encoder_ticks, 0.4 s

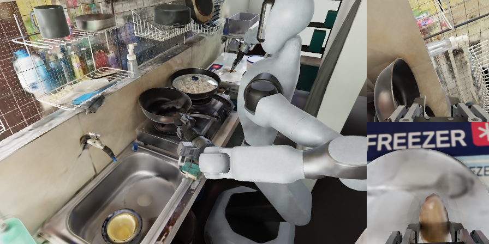R joints -110 -25 10 42 105 -17 -59, 380 -804 274, 36 0 -93, 0 -100 0, 41. L joints 154 -51 -95 -134 -124 27 37, 299 271 487, 79 -61 1, -22 -27 94, 30. Camera -82 953 998, 37 -73 -57, -89 -46 0
791,1768,2160,2521,3244,1849,1379,41,3796,1470,965,519,637,2351,2469,30

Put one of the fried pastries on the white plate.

737,1773,2196,2494,3253,1853,1372,56,3796,1470,965,519,637,2351,2469,31
